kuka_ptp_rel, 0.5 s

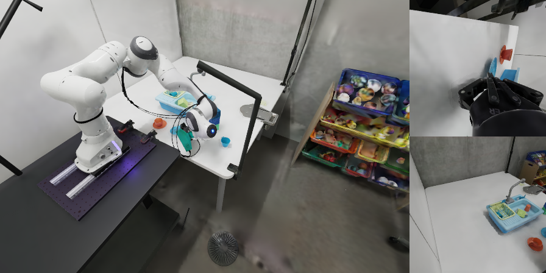R joints 9 80 -53 -114 97 74 -88, 385 -164 26, 21 78 -59, 15 57 81, 2. Camera -265 -733 848, 60 36 -71, 51 -86 -1

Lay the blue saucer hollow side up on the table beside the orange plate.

GRIP(19.9)
